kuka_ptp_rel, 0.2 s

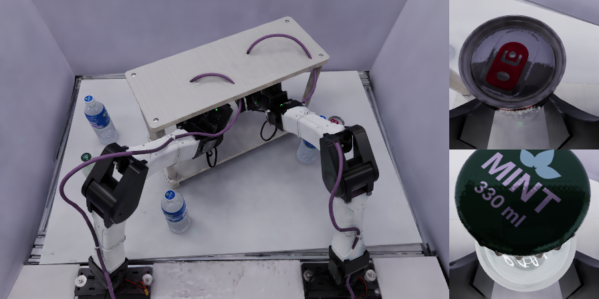R joints 22 118 87 6 -4 -1, 540 -73 137, 81 40 -43, 44 -90 0, 61. L joints -41 112 80 -8 -64 -35, 451 118 153, 83 48 -28, 49 -87 -5, 53. Camera -169 14 942, 53 -1 -85, -2 -100 0

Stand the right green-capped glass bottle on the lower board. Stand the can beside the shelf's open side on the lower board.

R: PTP_REL {A1 0.01, A2 0.38, A3 -0.54, A4 0.87, A5 0.00, A6 0.00}
R: GRIP(19.5)
L: PTP_REL {A1 0.02, A2 0.72, A3 -0.28, A4 0.63, A5 -0.17, A6 -0.38}
L: GRIP(12.1)
